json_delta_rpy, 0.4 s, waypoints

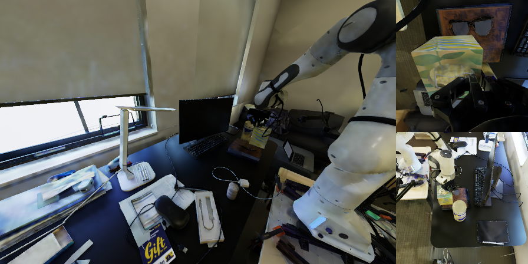R 371 -413 220, 0 -17 -99, 100 -1 0, 13. Camera 237 543 576, 51 -73 -45, -79 -61 8

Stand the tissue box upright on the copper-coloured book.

{"arm": {"position": {"x": -3.1, "y": -16.7, "z": -10.4}, "rotation": {"roll": -0.1, "pitch": -0.2, "yaw": -0.2}, "grip": 0.00}}
